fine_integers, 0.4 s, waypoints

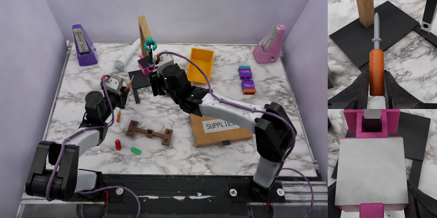R 385 74 191, 81 46 -37, 50 -86 4, 50. L 367 201 153, 89 -43 -11, -44 -90 0, 13. Camera -175 60 936, 50 -1 -87, 0 -100 1
38471,7384,19140,-23074,-6521,-15874,5005,36726,20148,15290,20857,-4805,18692,1250

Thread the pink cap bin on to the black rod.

38108,7214,17841,-22663,-6270,-16189,3840,36731,20144,15298,20855,-4806,18692,4
